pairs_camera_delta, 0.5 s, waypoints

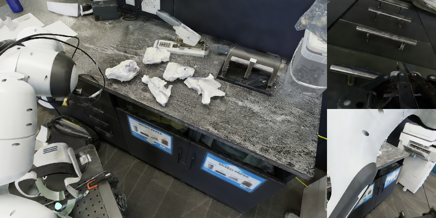R -452 -76 1131, 20 28 94, -96 -14 24, 0. Camera 758, 0 -59 -81

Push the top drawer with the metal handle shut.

position x=-3 y=-13 z=+15 rotation rx=+1.4 ry=-0.1 rz=-0.5 grip=-1
